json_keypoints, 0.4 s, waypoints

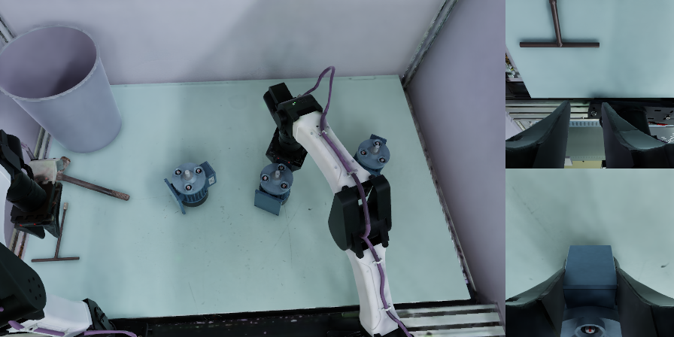R 433 -103 81, 22 -9 -97, -38 -93 0, 44. L 204 431 133, -2 -1 -100, 10 -99 1, 30. Camera -41 -21 926, 47 0 -88, 4 -100 2
{"right": {"points": [406.8, -92.5, 198.0, 445.3, -73.2, 81.5, 421.3, -132.6, 81.3]}, "left": {"points": [206.8, 432.2, 252.7, 206.7, 406.4, 132.9, 201.5, 455.6, 132.6]}}

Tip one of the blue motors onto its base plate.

{"right": {"points": [391.8, -83.4, 215.7, 441.5, -67.0, 103.7, 419.3, -121.8, 101.5]}, "left": {"points": [206.7, 432.1, 252.8, 206.8, 406.4, 133.0, 201.6, 455.7, 132.6]}}
